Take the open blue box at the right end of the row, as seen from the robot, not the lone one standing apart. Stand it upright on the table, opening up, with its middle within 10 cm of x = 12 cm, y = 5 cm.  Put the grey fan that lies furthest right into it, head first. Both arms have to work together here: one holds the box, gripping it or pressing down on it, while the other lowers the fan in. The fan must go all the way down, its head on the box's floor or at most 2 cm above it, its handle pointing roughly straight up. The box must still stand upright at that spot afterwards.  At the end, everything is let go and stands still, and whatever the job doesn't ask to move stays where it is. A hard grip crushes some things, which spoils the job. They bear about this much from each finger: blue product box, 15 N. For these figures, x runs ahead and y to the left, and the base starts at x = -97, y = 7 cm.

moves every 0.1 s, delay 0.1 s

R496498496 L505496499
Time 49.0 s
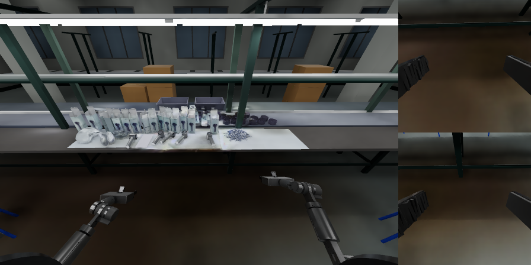C533 R626714415498569572600503501096e632676279 L373730396503569573600499496096e366678260 E500534

R492496493501499500500 L511492499
R482493484504499500500 L524484497502500500492
R474490476505499500500 L534476495504500500492
R465487469505498501493 L543471493504500499489
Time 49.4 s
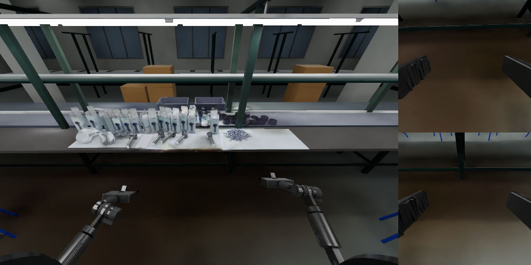C533 R618711409497565576600502502096e629677271 L382722395503566575600500496090e373678258 E500534

R460484464507497501493 L549467492503499499490
R459484462507497501494 L551466492504499500488
R459485462506498501495 L551465492504500500490
R459484463507498500494 L551466492503500499488
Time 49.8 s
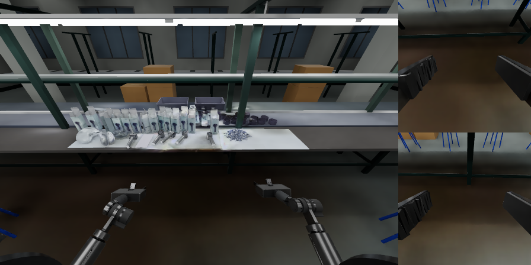C533 R601703393493556582600503506087e622678252 L403708391502562578600501497073e389677254 E500534

R458483463507497501495 L551465493504500499489
R458485462506497501495 L551465492504500499487e523494497
R459485462507497500500 L551466492504500499490e516495501
R459484462507497501495 L550465493505500500488
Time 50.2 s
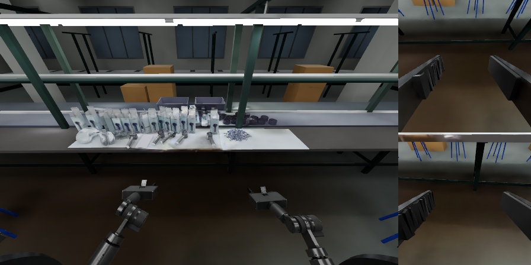C533 R583694378490546588599502511080e612674233 L425692387502557582600500498055e402674252 E500534

R459484462506498501495 L550465492504500500490
R458484462506498501494e470476454 L551465492504500500488e517494510
R458484462507497501500 L551464492504500499490e511496516
R459484462507497501495 L549464493504500500488
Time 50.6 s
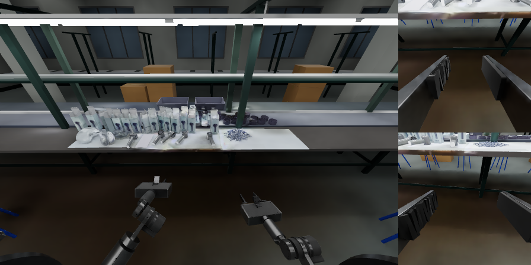C533 R564686361486535593599501515072e600664214 L447677383502552585600500498038e412671254 E500534

R459485462506498501500 L550464493504500500489
R461485464505498501495 L551465492504500500488e520491520
R464486466505498501500 L550465492504499500490e516491527
R471489473505498500500 L547464494505500500488
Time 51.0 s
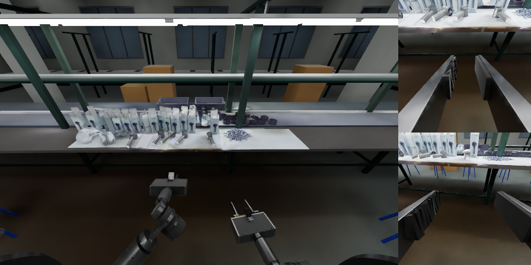C533 R547678346482525595598500518066e590651199 L469662380500548588600501499021e422666261 E500534

R477492479503499501500 L547465494504501499490
R485495486 L538472495503500500494e516488525
R491498491501499500500 L530477496503500500500e508491529
R496499496 L520484498
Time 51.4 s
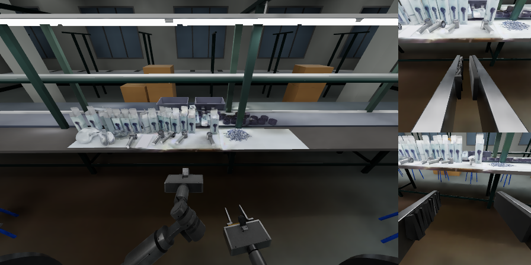C533 R540676339481521596598500520066e584643192 L487650377501543590600500499007e430661270 E500534

L511490499
L505495499e498499513
L501498500e495501511
L500498501
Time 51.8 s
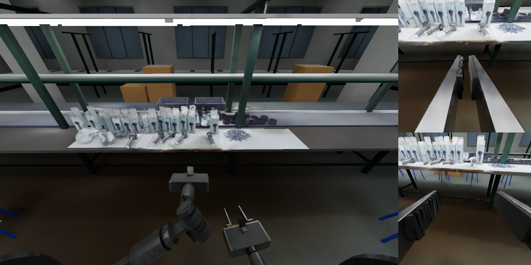C533 R540676339481521596598500520066e584642192 L489648377501543590600500499006e431660275 E500534

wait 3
B505500499
B510501500
B515501500
B519501500
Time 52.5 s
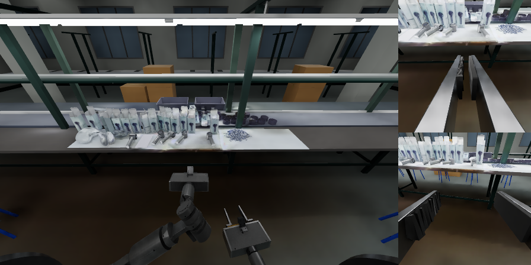C533 R540676339481521596598500520066e584642192 L489648377501543590600500499006e431660275 E500534

B520502500
B521502500
B521502500
B521503500
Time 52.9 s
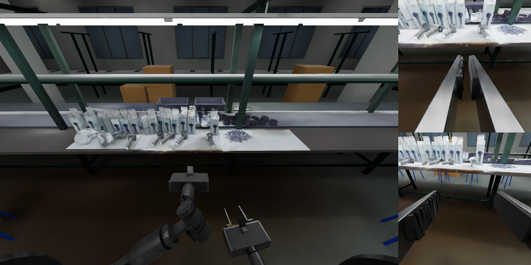C533 R540676339481521596598500520066e584642192 L489648377501543590600500499006e431660275 E500534

B521503500
B521503500
B521503500
B521503500
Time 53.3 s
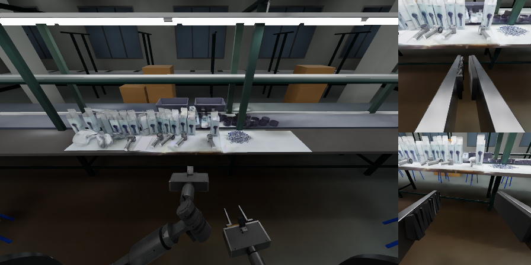C533 R540676339481521596598500520066e584642192 L489648377501543590600500499006e431660275 E500534

B521503500
B521504500
B522504500
B522504500
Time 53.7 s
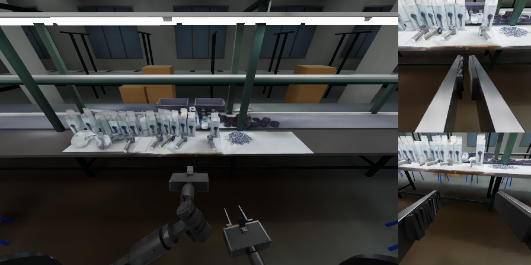C533 R540676339481521596598500520066e584642192 L489648377501543590600500499006e431660275 E500534

B522503500
B521503500
B521503500
B521503500
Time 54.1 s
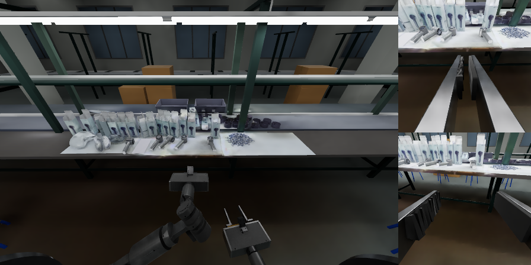C533 R540676339481521596598500520066e584642192 L489648377501543590600500499006e431660275 E500534

B521503500
B521504500
B521504500
B521504500
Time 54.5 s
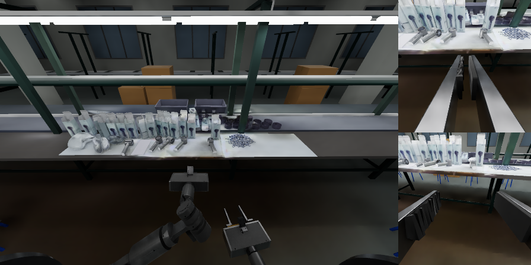C533 R540676339481521596598500520066e584642192 L489648377501543590600500499006e431660275 E500534

B521503500
B521503500
B521503500
B521503500
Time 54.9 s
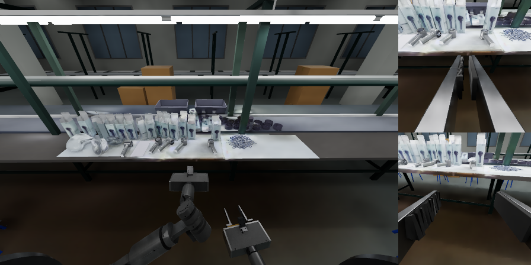C533 R540676339481521596598500520066e584642192 L489648377501543590600500499006e431660275 E500534

B522503500
B522504500
B522504500
B521504500
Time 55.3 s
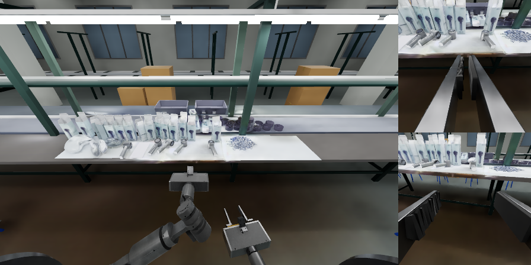C533 R540676339481521596598500520066e584642192 L489648377501543590600500499006e431660275 E500534

B521503500
B521503500
B521503500
B521503500
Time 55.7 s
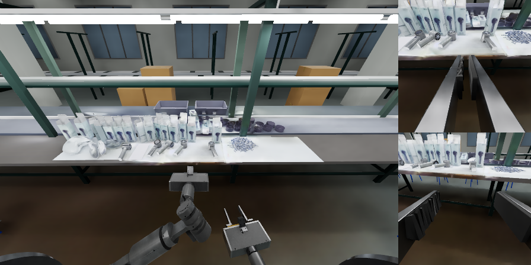C533 R540676339481521596598500520066e584642192 L489648377501543590600500499006e431660275 E500534

B521504500
B521504500
B521504500
B521503500
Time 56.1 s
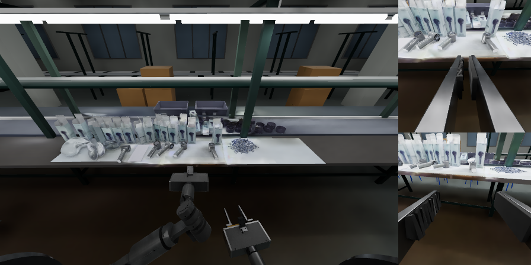C533 R540676339481521596598500520066e585642192 L489648377501543590600500499006e431660275 E500534

B521503500
B521503500
B521503500
B522503500
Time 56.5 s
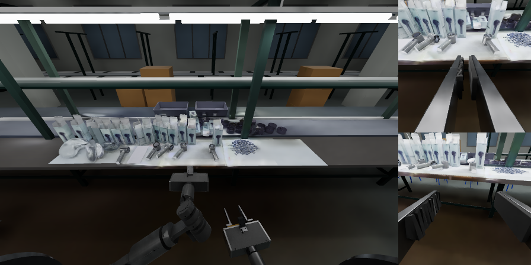C533 R540676339481521596598500520066e584642192 L489648377501543590600500499006e431660275 E500534

B522504500
B522504500
B521504500
B521503500
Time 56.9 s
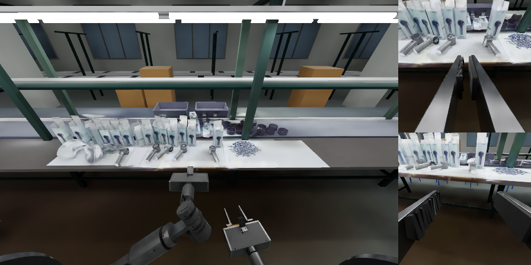C533 R540676339481521596598500520066e585642192 L489648377501543590600500499006e431660275 E500534

B521503500
B521503500
B521503500
B521504500
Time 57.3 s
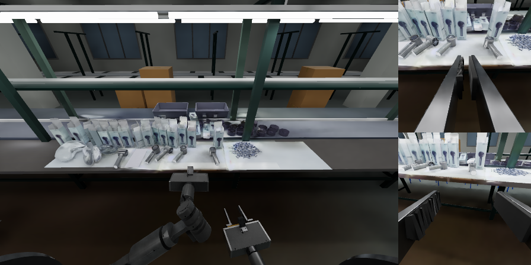C533 R540676339481521596598500520066e584642192 L489648377501543590600500499006e431660275 E500534

B521504500
B521504500
B521503500
B522503500
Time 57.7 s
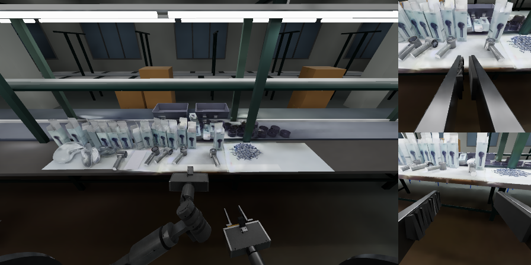C533 R540676339481521596598500520066e584642192 L489648377501543590600500499006e431660275 E500534

B522503500
B522503500
B521503500
B521504500
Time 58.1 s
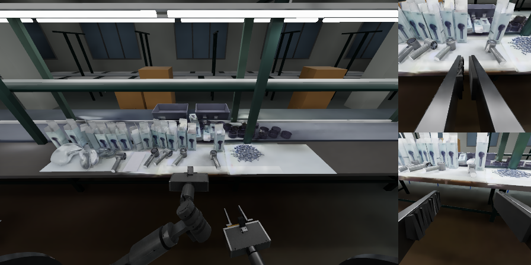C533 R540676339481521596598500520066e584642192 L489648377501543590600500499006e431660275 E500534

B521504500
B521504500
B521503500
B521503500
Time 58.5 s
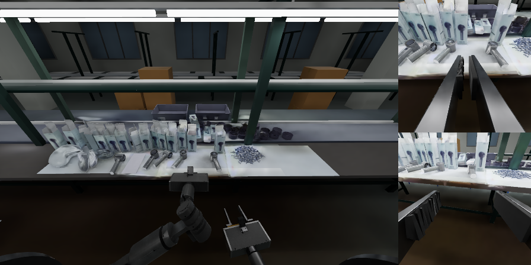C533 R540676339481521596598500520066e584642192 L489648377501543590600500499006e431660275 E500534

B521503500
B521503500
B521504500
B521504500
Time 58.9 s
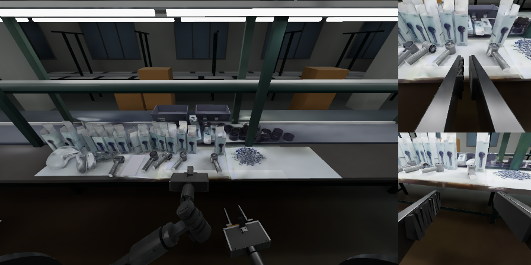C533 R540676339481521596598500520066e584642192 L489648377501543590600500499006e431660275 E500534

B521504500
B521503500
B522503500
B522503500
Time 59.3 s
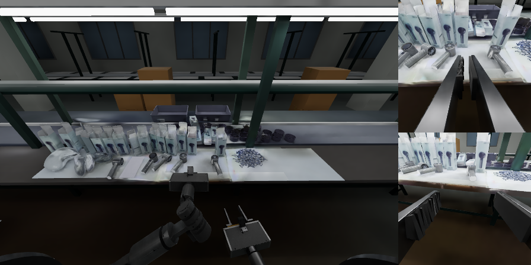C533 R540676339481521596598500520066e584642192 L489648377501543590600500499006e431660275 E500534

B522503500
B521504500
B521504500
B521504500
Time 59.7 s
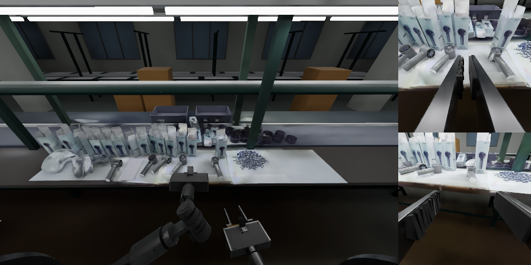C533 R540676339481521596598500520066e585642192 L489648377501543590600500499006e431660275 E500534

B521503500
B521503500
B521503500
B521503500
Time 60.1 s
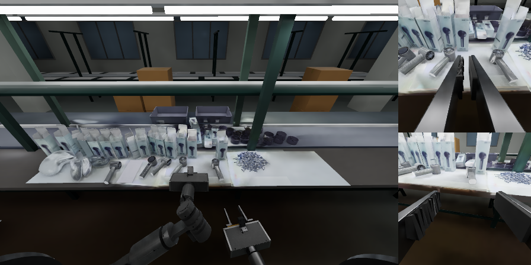C533 R540676339481521596598500520066e584642192 L489648377501543590600500499006e431660275 E500534

B521503500
B521504500
B521504500
B521504500
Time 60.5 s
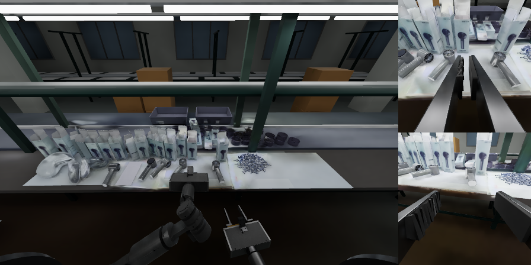C533 R540676339481521596598500520066e584642192 L489648377501543590600500499006e431660275 E500534

B522503500
B522503500
B522503500
B521503500
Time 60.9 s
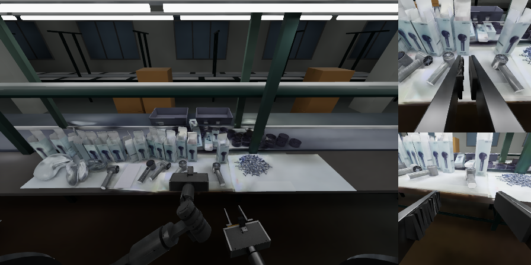C533 R540676339481521596598500520066e584642192 L489648377501543590600500499006e431660275 E500534

B521503500
B521504500
B521504500
B521504500
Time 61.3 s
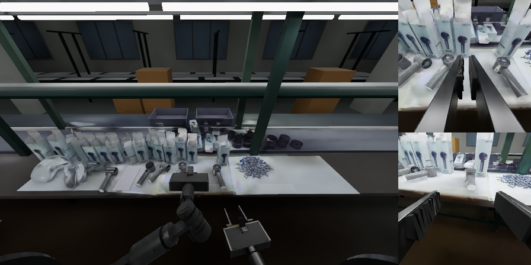C533 R540676339481521596598500520066e584642192 L489648377501543590600500499006e431660275 E500534

B521503500
B521503500
B521503500
B521503500
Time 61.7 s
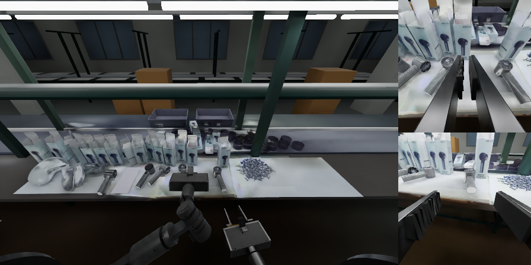C533 R540676339481521596598500520066e584642192 L489648377501543590600500499006e431660275 E500534

B522504500
B522504500
B522504500
B521503500
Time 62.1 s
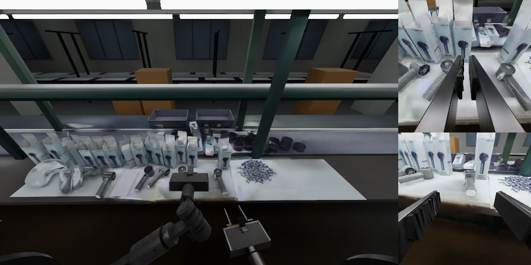C533 R540676339481521596598500520066e585642192 L489648377501543590600500499006e431660275 E500534

B521503500
B521503500
B521503500
B521504500
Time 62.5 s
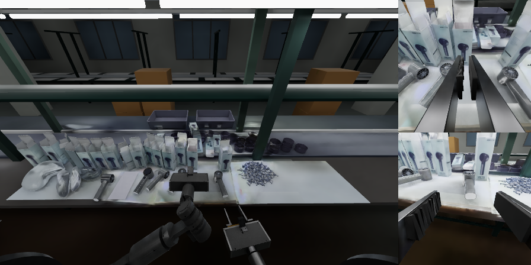C533 R540676339481521596598500520066e584642192 L489648377501543590600500499006e431660275 E500534

B521504500
B521504500
B521503500
B521503500
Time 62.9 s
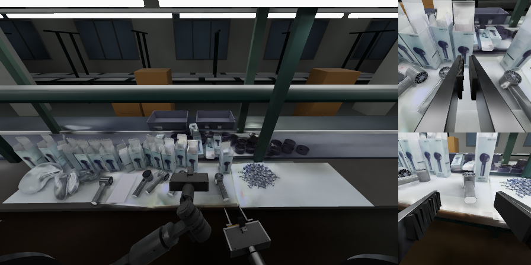C533 R540676339481521596598500520066e584642192 L489648377501543590600500499006e431660275 E500534

B521503500
B521503500
B517503500
B512503500
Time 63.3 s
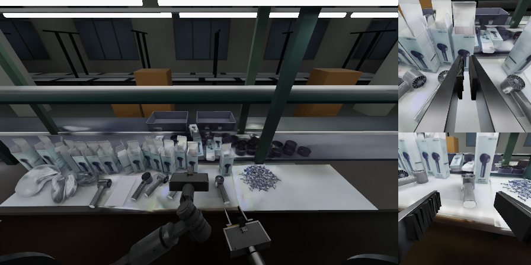C533 R540676339481521596598500520066e584642192 L489648377501543590600500499006e431660275 E500534

B507503500
hold
hold
hold
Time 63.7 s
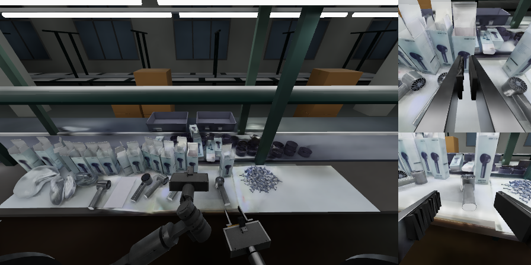C533 R540676339481521596598500520066e584643193 L489648377501543590600500499006e430659277 E500534

hold
R500500506 L500500506
R499501513 L500501511
R499502522500501500500 L499501523501500500500e488499532
R499503530 L498501534501501500500e484498544
R499501523 L497500544
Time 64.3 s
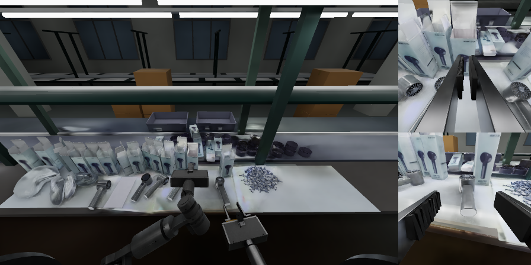C533 R539677348481521596598500519066e583647198 L489648386502542591600500498006e427658286 E500534

R500500514 L498502548501502500500
R500500507 L498500542e487490537
R500499502 L498500536e488488536
L499498532
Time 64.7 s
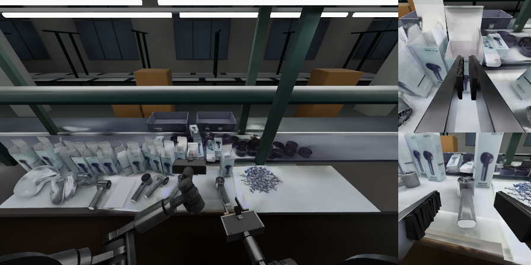C533 R539677352481521596598500519066e583651203 L489650405504542591600500496006e424655301 E500534

L499499527
L499500519
L500499512e493493517
L500499505e493495513
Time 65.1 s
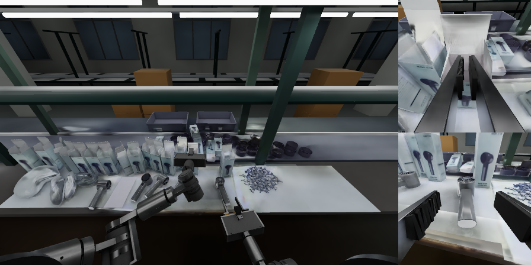C533 R539677352481521596598500519066e583651203 L489650413504542591600500496006e423651308 E500534

L499498502
hold
hold
L500500500500500500540
